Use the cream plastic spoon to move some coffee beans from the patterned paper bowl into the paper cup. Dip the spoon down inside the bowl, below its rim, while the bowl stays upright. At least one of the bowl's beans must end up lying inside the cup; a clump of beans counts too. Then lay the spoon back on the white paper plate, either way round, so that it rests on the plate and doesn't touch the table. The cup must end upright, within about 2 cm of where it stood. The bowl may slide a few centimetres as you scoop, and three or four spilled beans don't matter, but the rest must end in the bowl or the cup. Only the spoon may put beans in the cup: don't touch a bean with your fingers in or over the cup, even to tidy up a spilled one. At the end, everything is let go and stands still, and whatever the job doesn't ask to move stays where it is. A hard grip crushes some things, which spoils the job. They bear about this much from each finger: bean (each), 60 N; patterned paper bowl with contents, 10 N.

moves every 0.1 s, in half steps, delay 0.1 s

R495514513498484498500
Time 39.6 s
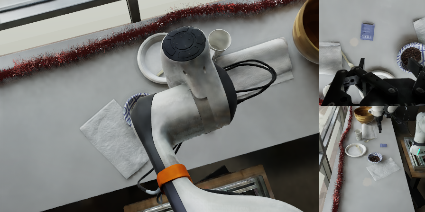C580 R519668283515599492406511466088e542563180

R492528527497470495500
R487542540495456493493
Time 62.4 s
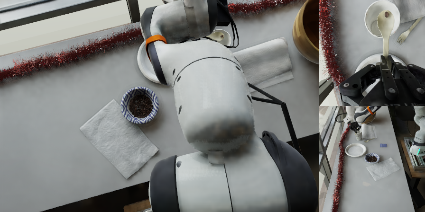C580 R530691348523597502508500400010e521582236

R494500499e783536545
R494500499e783536545
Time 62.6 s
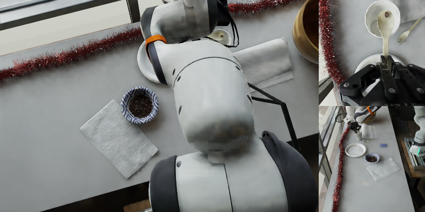C580 R530691348523597502508500400010e521582236

R494500499e783536545
R494500499e783536545
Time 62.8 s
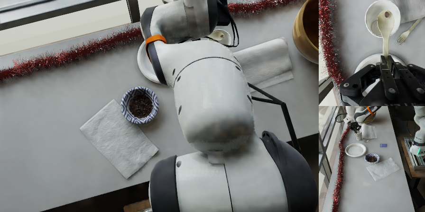C580 R530691348523597502508500400010e521582236

R496500499e783536545
Re784536547
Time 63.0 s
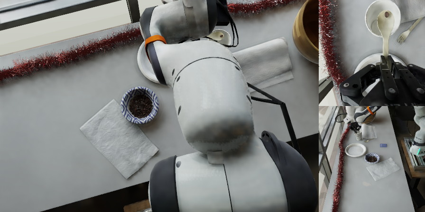C580 R529691348523597502509500400010e521582236

Re784536547
Re784536547
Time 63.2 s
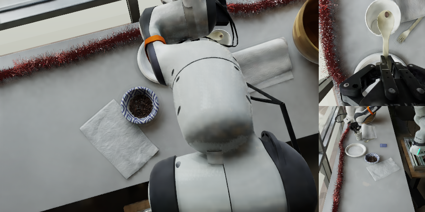C580 R529691348523597502509500400010e521582236

Re784536547
R504494501499504514491
R507490504500506529491
R515484505500508539491
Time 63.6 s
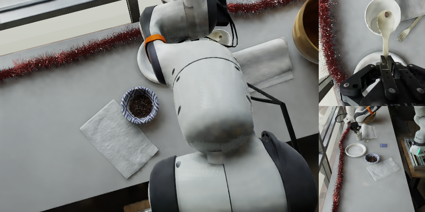C580 R528691348517598501507500400010e521582236

R521478508499508545491
R519476508498508547491
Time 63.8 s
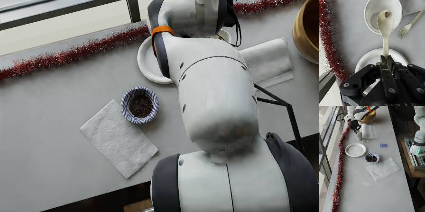C580 R530690349506600501504501400010e522582236

R515476507498508549491
R514480509498506549491
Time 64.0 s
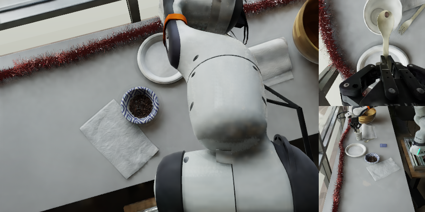C580 R531687349488599501501501400010e524582237

R516486510498506547491
R524492511500506547491
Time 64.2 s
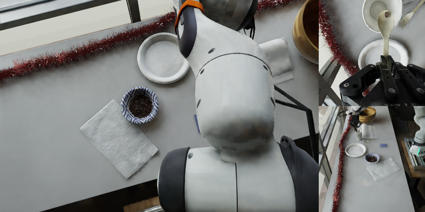C580 R532686349478598501499500400010e524582237

R528496512500508547491
R534498511503508546491
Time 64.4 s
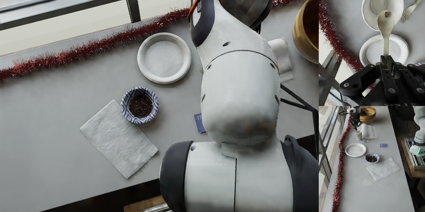C580 R533685350465594502496501400010e525584239

R541500511503508546491
R543502509503506546491e481572563
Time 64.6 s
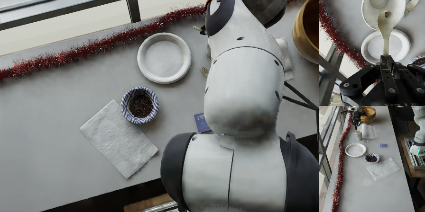C580 R535683350452588504493501400010e525587242

R543506509501506545491e475590572
R545510509502506541491
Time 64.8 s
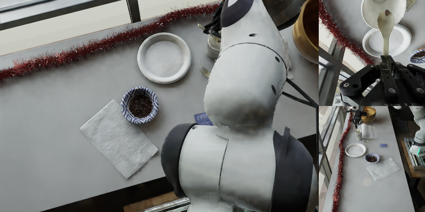C580 R537681351440579507490501400010e524591246

R543516509500506537491
R534524505499502522491
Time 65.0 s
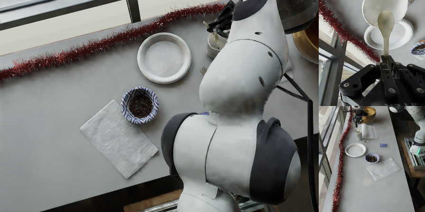C580 R540680351430571510487501401010e522597251

R526528501496500507491e480580545
R506502499494498489491
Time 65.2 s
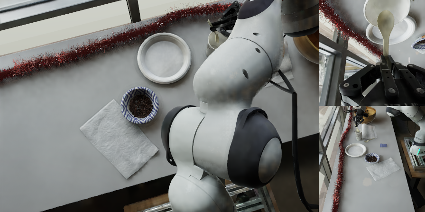C580 R542681352427567511487501401010e521603254

R490468500493498476491
R466444497491500463491
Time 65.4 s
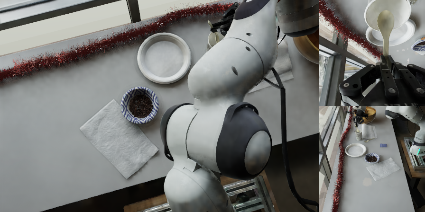C580 R541681352429570509489502401010e518605255

R448438493489502453491e402488453
R438474485486506448491e387500446
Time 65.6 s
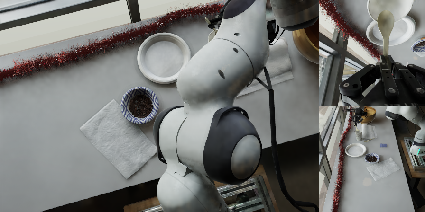C580 R536674353435575508491502400010e512604252

R434512482487508444491
R455542478489510453491
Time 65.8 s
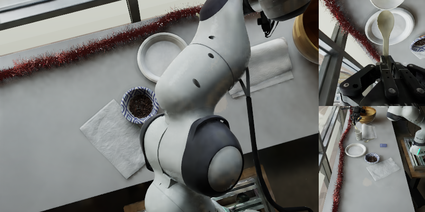C580 R528670353444582506493502400010e504604248

R465560474489512453491
R473564474491514453491
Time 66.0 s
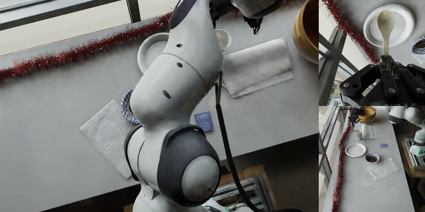C580 R519674352454589504493501400010e496606243

R483556474493514458491
R479556475493514456491
